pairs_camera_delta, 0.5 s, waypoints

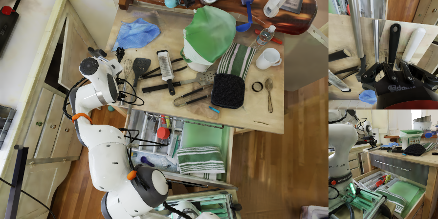R -266 -144 949, 0 3 100, -99 -11 0, 38. Camera 914, 0 -24 -97

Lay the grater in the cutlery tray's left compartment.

position x=+27 y=+1 z=-72 rotation rx=-0.6 ry=-0.1 rz=-1.7 grip=+15
